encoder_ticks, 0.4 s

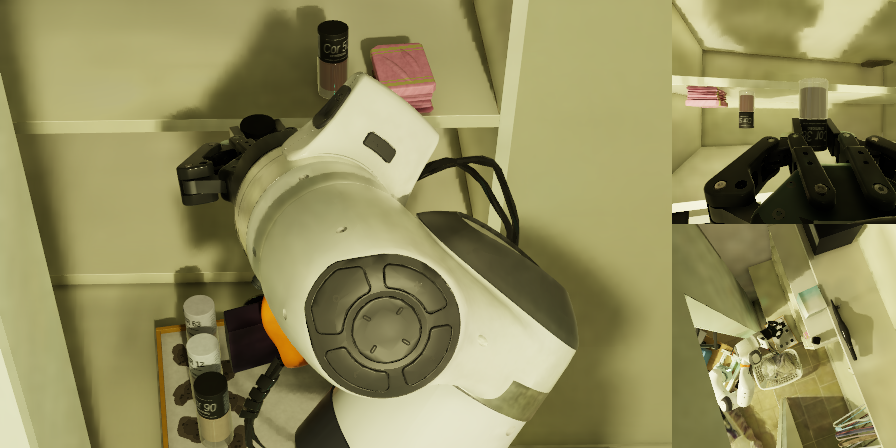R joints -3 64 114 -96 -110 124 50, 689 -330 1056, 84 -44 -32, 46 89 -1, 27. Camera 169 65 1504, 57 -52 -63, -68 -74 -1
2008,2772,3351,954,798,3463,2614,27

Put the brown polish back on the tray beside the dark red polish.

1883,2792,3366,784,749,3444,2730,0
